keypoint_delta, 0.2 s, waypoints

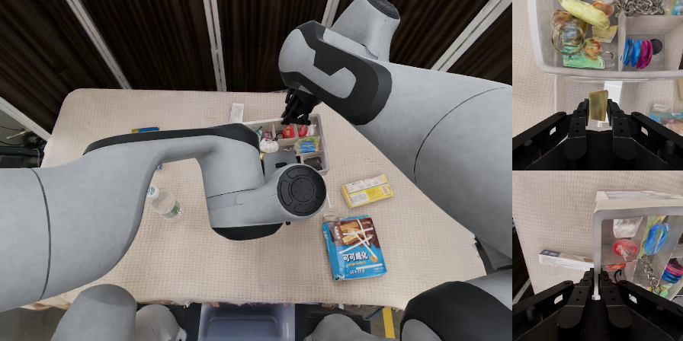R 85 610 391, -35 93 -4, 14 1 -99, 5. L 53 669 187, -4 97 23, 99 1 14, 24. Camera 849, 1 93 37, 100 -1 0

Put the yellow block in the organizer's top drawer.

R502509495505502496503501505 L504514500477500498525500504
